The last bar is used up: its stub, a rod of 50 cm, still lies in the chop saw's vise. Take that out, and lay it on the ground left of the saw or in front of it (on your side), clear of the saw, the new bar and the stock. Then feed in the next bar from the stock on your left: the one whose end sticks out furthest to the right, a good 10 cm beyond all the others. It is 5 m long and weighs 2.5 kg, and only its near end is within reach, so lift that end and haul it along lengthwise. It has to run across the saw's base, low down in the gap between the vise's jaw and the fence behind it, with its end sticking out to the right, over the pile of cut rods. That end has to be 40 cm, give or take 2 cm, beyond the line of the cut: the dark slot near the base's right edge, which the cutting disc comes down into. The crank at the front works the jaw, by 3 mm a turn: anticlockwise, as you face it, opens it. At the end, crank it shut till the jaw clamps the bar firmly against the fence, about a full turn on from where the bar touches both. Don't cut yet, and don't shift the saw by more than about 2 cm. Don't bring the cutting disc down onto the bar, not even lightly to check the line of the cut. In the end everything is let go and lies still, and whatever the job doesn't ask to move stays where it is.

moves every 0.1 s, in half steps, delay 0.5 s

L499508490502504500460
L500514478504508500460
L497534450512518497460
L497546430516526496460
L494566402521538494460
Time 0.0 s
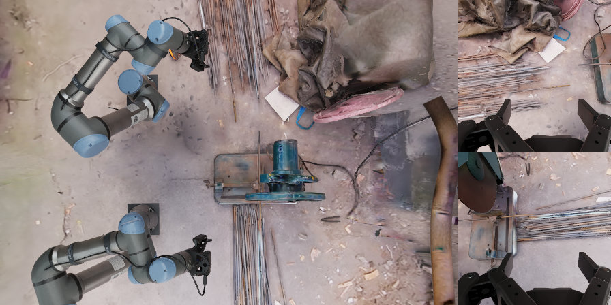C588 R467867157545589498497500400087 L466867352546589498500498400087

L494572388523542494460
L493580378527546493462
L493580378527544493477
L493580378527546493492
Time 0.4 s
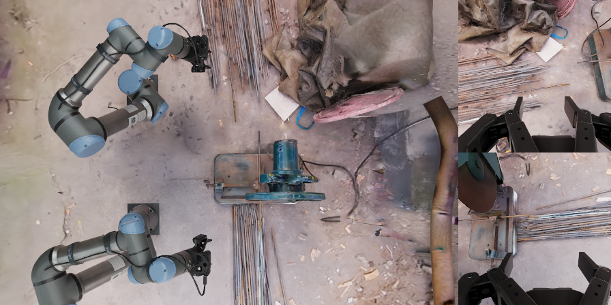C588 R467867157545589498497500400087 L466870347546589499493503400052

L493580378525546493500
L495582378528546495500
L495582378528544495500
L493582378527544493500
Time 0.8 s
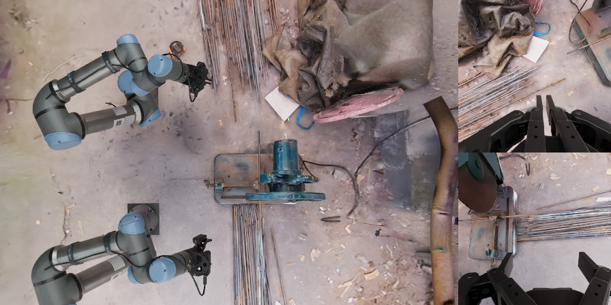C588 R467867157545589498497500400087 L465883327550587500468518407004

L493582378525546493500
L491584378523544494500
L491584380521540494500
L486586383513530491500
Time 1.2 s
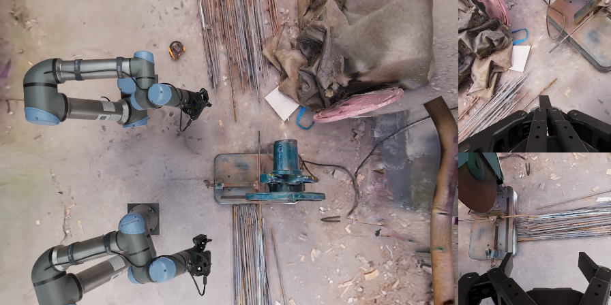C588 R467867157545589498497500400087 L464898305553585500445535424000

L484588385509526491500
L478594388497514488500
L474596390491506489500
L465600399472488487500
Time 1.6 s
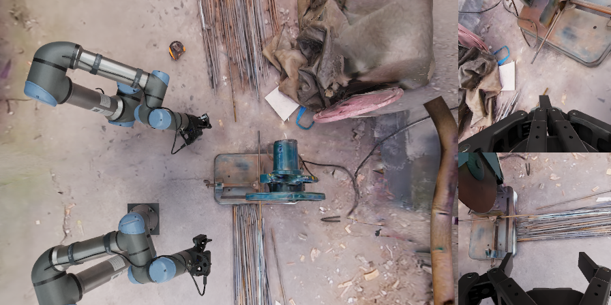C588 R467867157545589498497500400087 L463913283557582498429547448000

L462600405462478486500
L459596420450464485500
L458592428446460488500
L459586436442456488500
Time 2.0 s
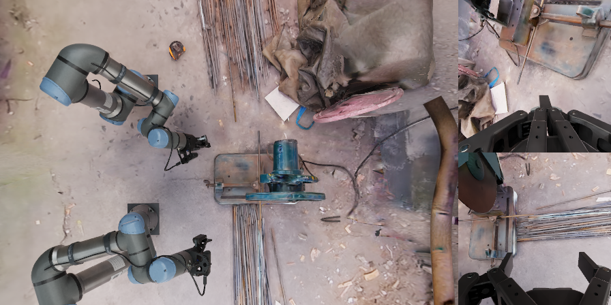C588 R467867157545589498497500400087 L460928263561579492426554461000

L457588436442458488500
L459586436444458486500
L459586438444458486500
L464576443450462487500
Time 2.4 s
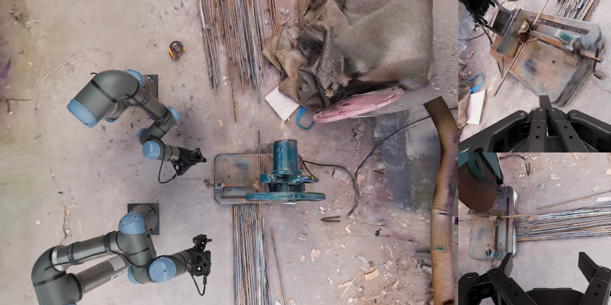C588 R467867157545589498497500400087 L454946246570570484438548438000

L469566451457466490500
L479544468471478495500
L486530477479484496500
L493512491492494499500
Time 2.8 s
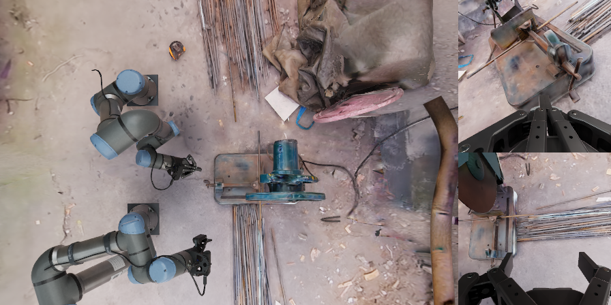C588 R467867157545589498497500400087 L446961235580557482462524411000

L497506494
hold
hold
hold
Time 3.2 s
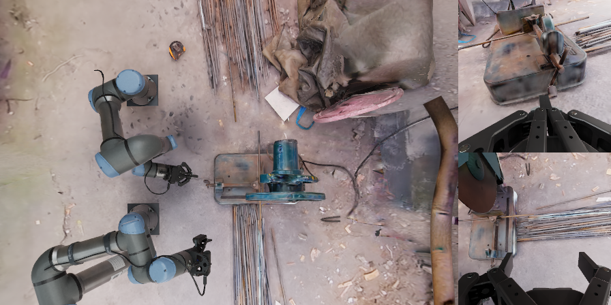C588 R467867157545589498497500400087 L441972227586548485481503402000

hold
L506502501
L512504501
L530512503
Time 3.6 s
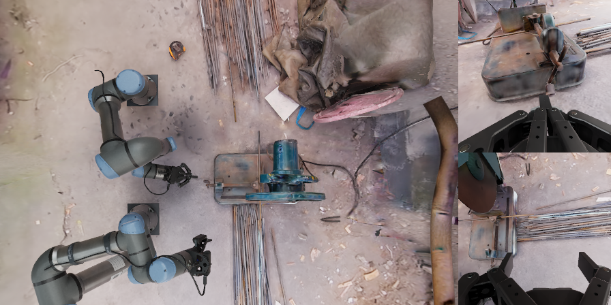C588 R467867157545589498497500400087 L441973226587547485483500401000

L542516502
L551518505
L549518503
L538514502
L528512501
L514510497
L505512493
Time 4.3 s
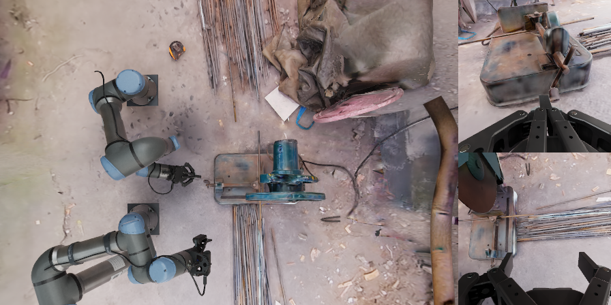C588 R467867157545589498497500400087 L446975227587547485483500401000

L500522482
L499530474
L500540458
L498542446
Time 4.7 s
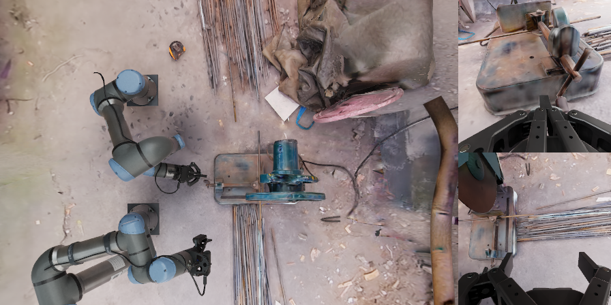C588 R467867157545589498497500400087 L453978227587547485483500401000

L499528432
L498510426
L498480426
L498458428
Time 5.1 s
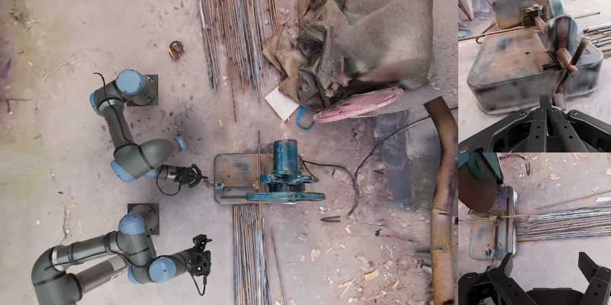C588 R467867157545589498497500400087 L453981224587547485483500401000

L499436438
L500426446
L501420472
L501416492
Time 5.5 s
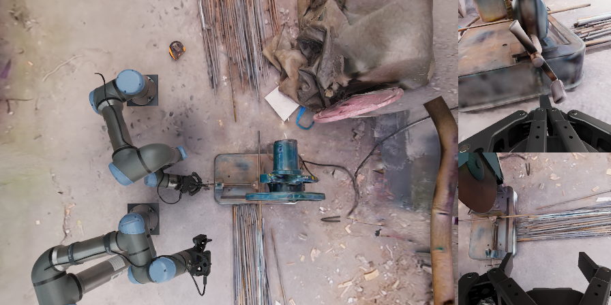C588 R467867157545589498497500400087 L453986212587548485483501401000

L500416522
L500416538
L500422558
L501428568
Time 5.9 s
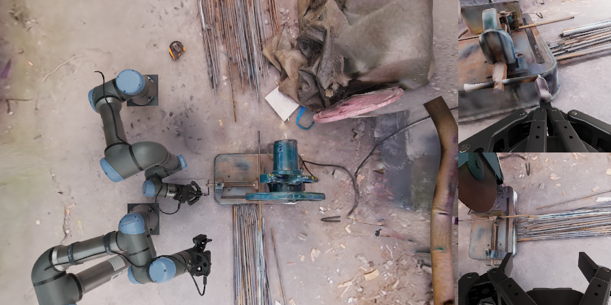C588 R467867157545589498497500400087 L453976202587548485483501401001

L500458576
L500480576
L500516574
L500534572
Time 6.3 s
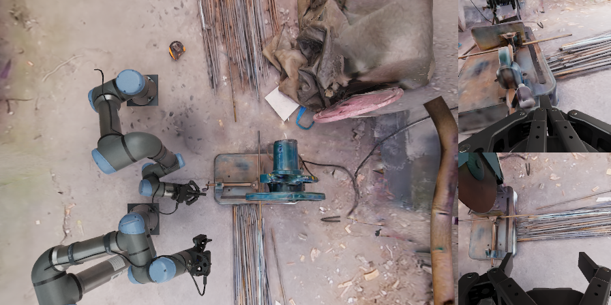C588 R467867157545589498497500400087 L453962206587548485483500401000

L500558560
L499570552
L499578528
L499582510
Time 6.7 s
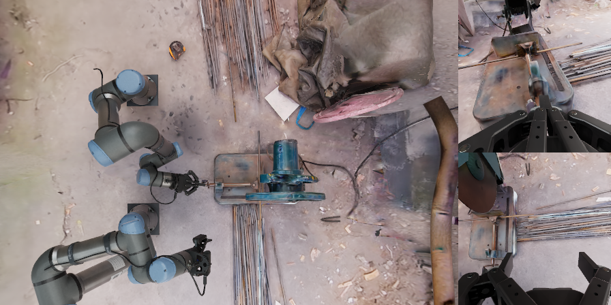C588 R467867157545589498497500400087 L453955219587547485483500401000

L498582478
L498582462
L498576442
L499572434
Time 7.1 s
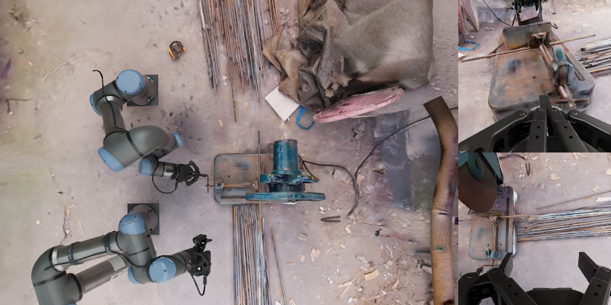C588 R467867157545589498497500400087 L453964229587547485483500401000

L498546424
L498522424
L498486424
L498466426
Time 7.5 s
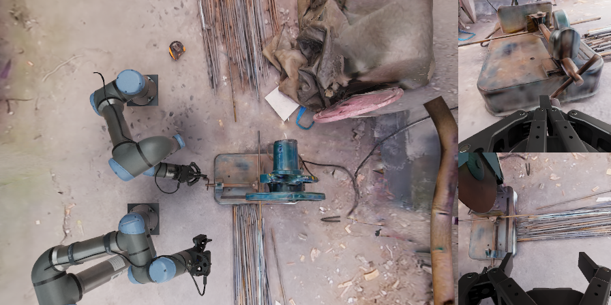C588 R467867157545589498497500400087 L453978226587547485483500401000

L499442434
L500430442
L501420468
L501416486
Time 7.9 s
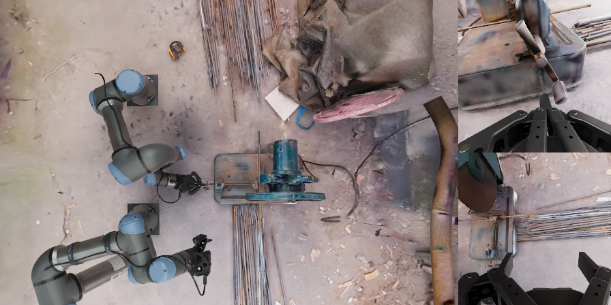C588 R467867157545589498497500400087 L452986213587548485483500401000

L500416516
L499416532
L500420554
L503424564
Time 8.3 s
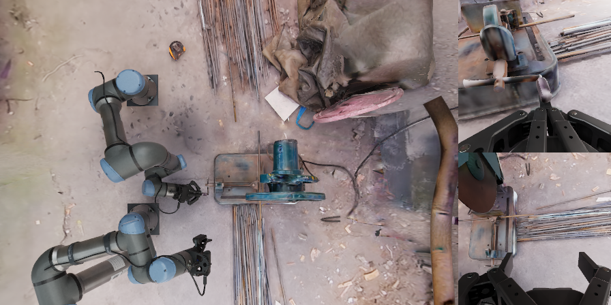C588 R467867157545589498497500400087 L452977202587548485483501401000

L502450574
L502472576
L498510575
L500528572
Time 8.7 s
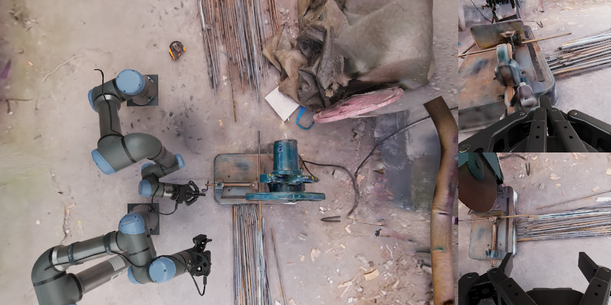C588 R467867157545589498497500400087 L452963205587548485483500401000

L499554564
L500566558
L498578534
L498582516
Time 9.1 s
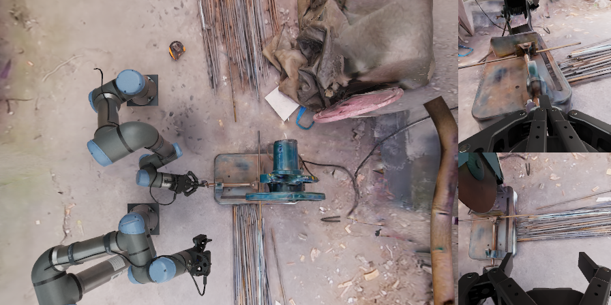C588 R467867157545589498497500400087 L452954218587547485483500401000

L499582486
L499582468
L498576446
L499576434
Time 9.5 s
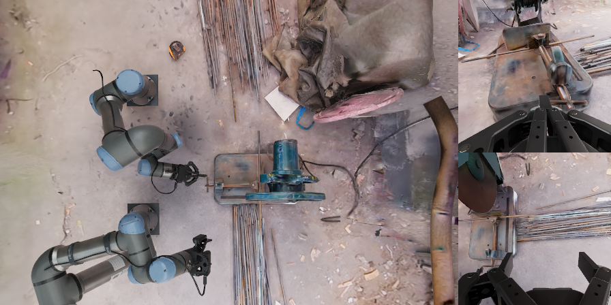C588 R467867157545589498497500400087 L452963229587547485483500401000

L498552426
L498532422
L498494424
L498476424
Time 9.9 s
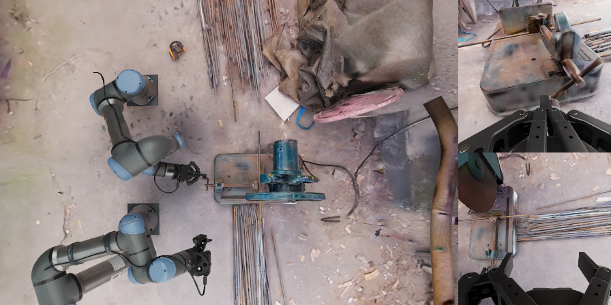C588 R467867157545589498497500400087 L452977227587547485483500401000

L499446434
L499432438
L500420462
L500418478
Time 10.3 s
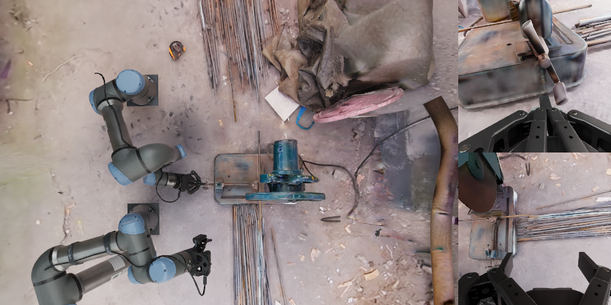C588 R467867157545589498497500400087 L452986214587547485483500401000

L501422506
L500428518
L501442530
L501452528
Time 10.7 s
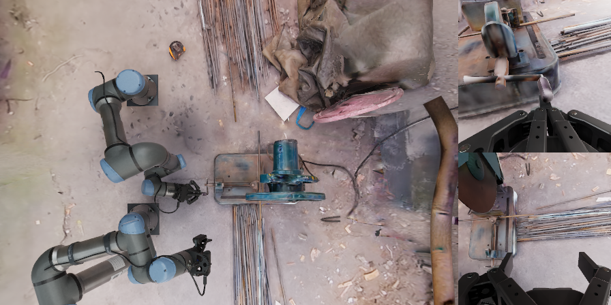C588 R467867157545589498497500400087 L451978203587548485483501401000

L500468522
L499478514
L501490506
L502496504
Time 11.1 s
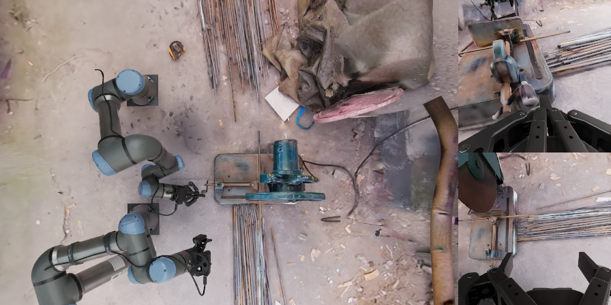C588 R467867157545589498497500400087 L451965203587548485483500401001

hold
hold
L490492501
L478484500
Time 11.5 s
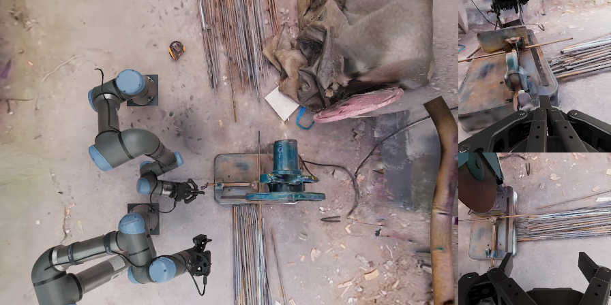C588 R467867157545589498497500400087 L451959207587548485483500401000

L456466499
L441456498
L445448510506506501500
L456450521512514503500
L499462546529530507500
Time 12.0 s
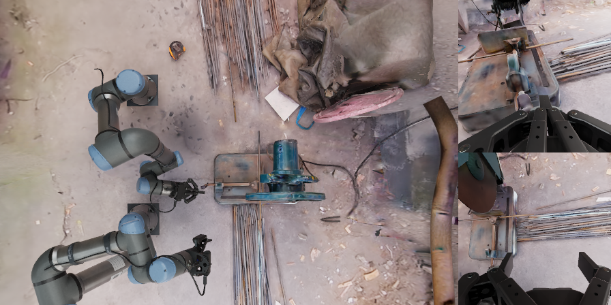C588 R467867157545589498497500400087 L451959207587547485483500401000

L531474563539542510500
L559480580547550511500
L559478580548552513500
L561478582550552513500
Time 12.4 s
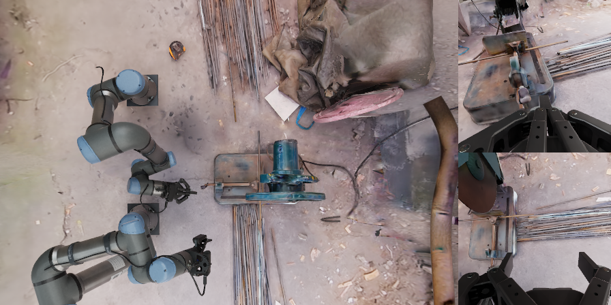C588 R467867157545589498497500400087 L442951208586548484481502402000

L561478584552552513500
L563480586552552513500
L564480588550552513500
L574490595538552514534
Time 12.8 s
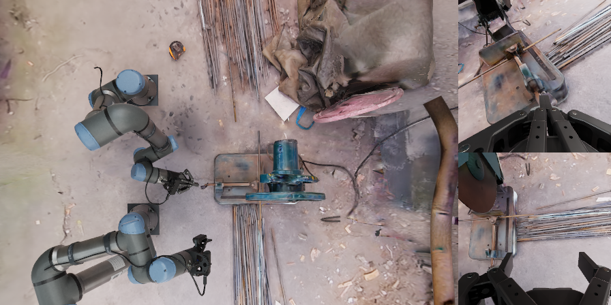C588 R467867157545589498497500400087 L447947220578558476456523413000

L583500604526552515534
L594518607502544518534
L595526605488538519522
L597540600472528521509
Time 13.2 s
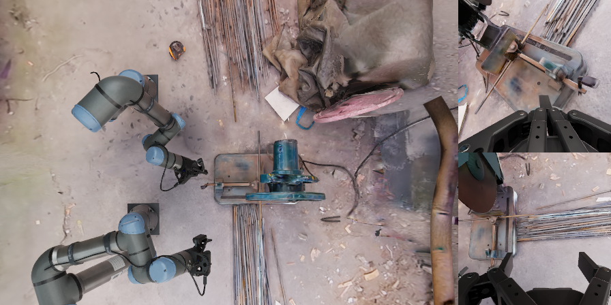C588 R467867157545589498497500400087 L458943235564573474429542443000

L597544598466524522500
L599548596460520522500
L601546596458520523500
L601546596458520521500
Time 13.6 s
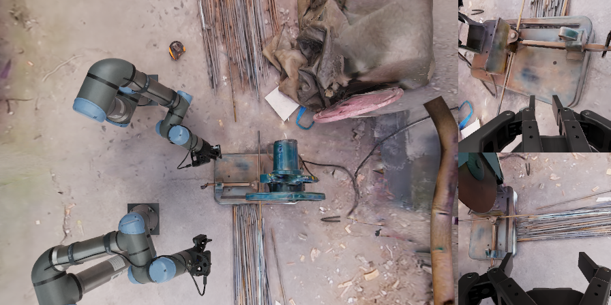C588 R467867157545589498497500400087 L473944253547582466412539473030

L601546596458520521500
L603558580452520519500
L605566561446522518500
L592574516443518510500
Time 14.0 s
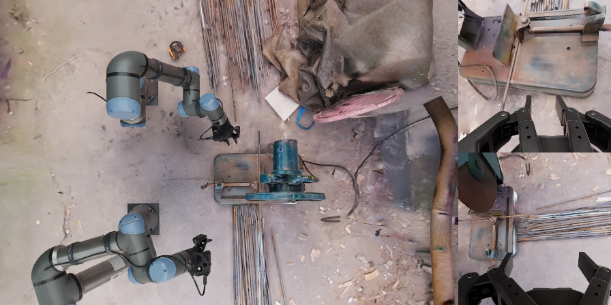C588 R467867157545589498497500400087 L490952271529577443404521480034

L575572486446514502500
L547556469462506498500
L532536479476504499500
L513514489490502499500
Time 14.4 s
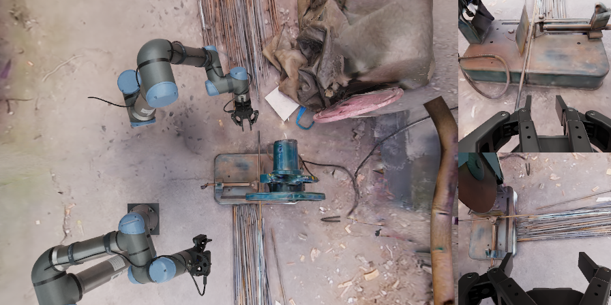C588 R467867157545589498497500400087 L508961286511560421401504490034

L506508495
hold
hold
hold
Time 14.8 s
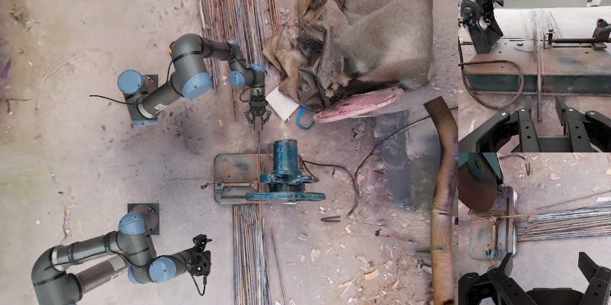C588 R467867157545589498497500400087 L521972285503534406400500497034

L499502492
L501504486
L501510468
L499514454
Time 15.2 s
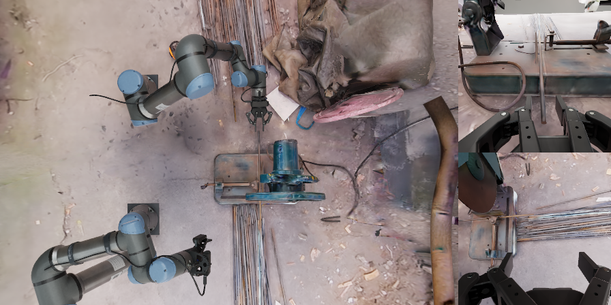C588 R467867157545589498497500400087 L522974284502531405400500498034

L498518442
L497518438
L497520438500502502500
L497520436
L498518440
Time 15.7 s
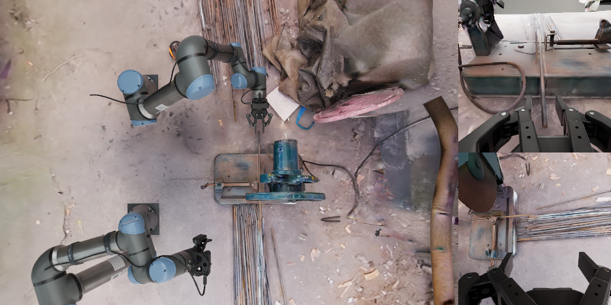C588 R467867157545589498497500400087 L522975281502531405400500498034

L500516442
L498512458
L499510472
L501504488
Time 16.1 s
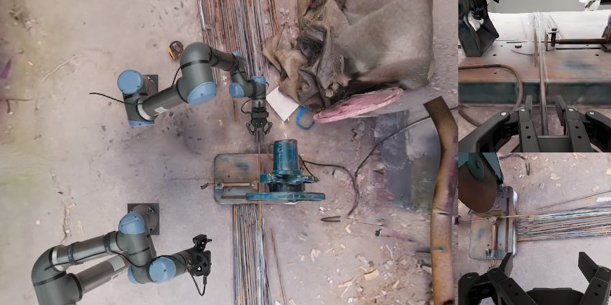C588 R467867157545589498497500400087 L522978270502531405400500498034

L499502494
L500498500500502500466
L500500500500502500466
L502498500500500500466
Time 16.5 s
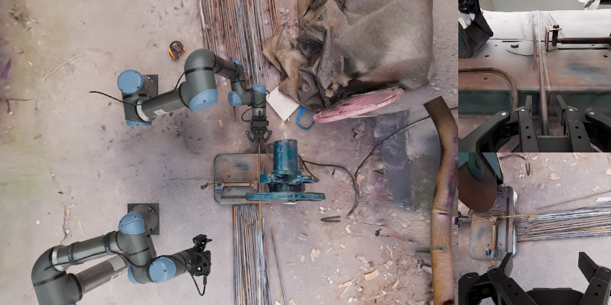C588 R467867157545589498497500400087 L522981261501531405400500499034

L502498500500500498481
L500500500500500500492
L500500500500500500492
L500500500500500500492
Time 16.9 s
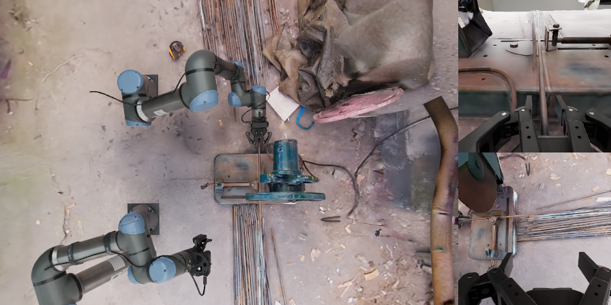C588 R467867157545589498497500400087 L521981260501531405400499499027

hold
hold
hold
hold
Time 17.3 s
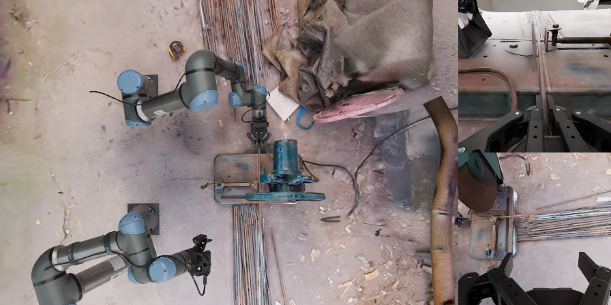C588 R467867157545589498497500400087 L522981260501531405400500499009

hold
hold
hold
hold
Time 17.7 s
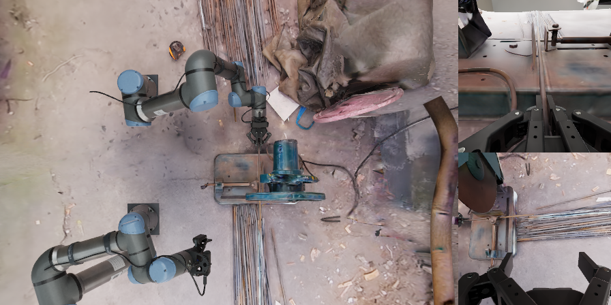C588 R467867157545589498497500400087 L521981260501531405400500499009

L500488502498500500492
L500474504496500500492
L501442508488500499492
L501422510484500500492
L501404512480500500492
L503400512480500500492
L497398512480500498492
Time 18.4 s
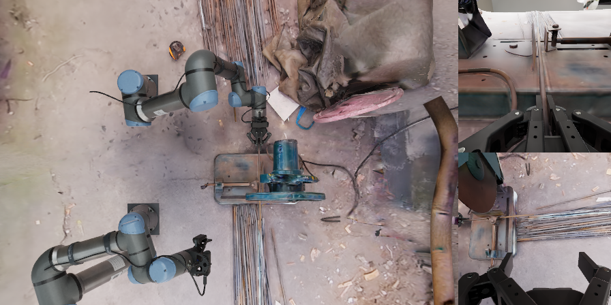C588 R467867157545589498497500400087 L521980260501530405400500499009

L493398513482500498492
L455416513486502499492
L421434512492506499492
L374458509498510500492
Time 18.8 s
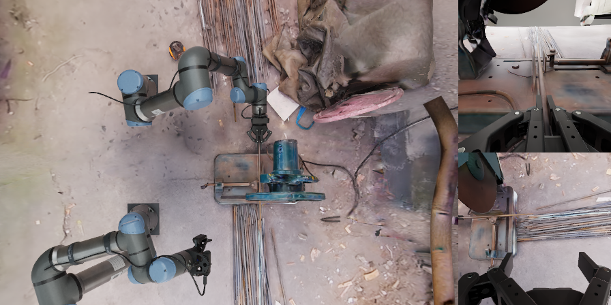C588 R467867157545589498497500400087 L521967261500521402400499500009

L358466509500514500492
L346474508502514500492
L346476508502516500492
L344488506502518500492
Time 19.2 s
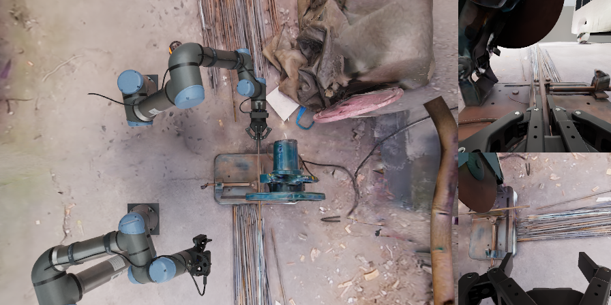C588 R467867157545589498497500400087 L517950263499510401400499500009

L344496504502520500492
L345514502504524498492
L345524500506526497492
L365562500506524499492
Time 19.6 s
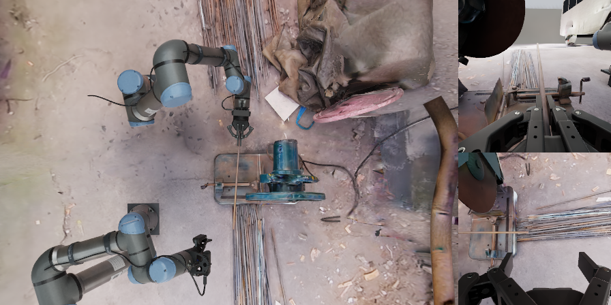C588 R467867157545589498497500400087 L492944265491510401400500509009

L379588501508520499492
L428622502508512499492
L462634500510506497492
L492626501510502497492
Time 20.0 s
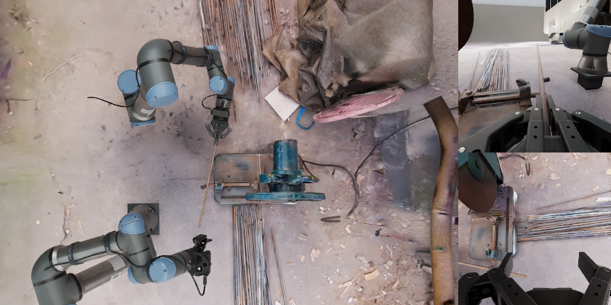C588 R467867157545589498497500400087 L464944266478512403402500522009

L494604499512500497492
L496578500514500497492
L496564498518500496492
L496558500523502494492
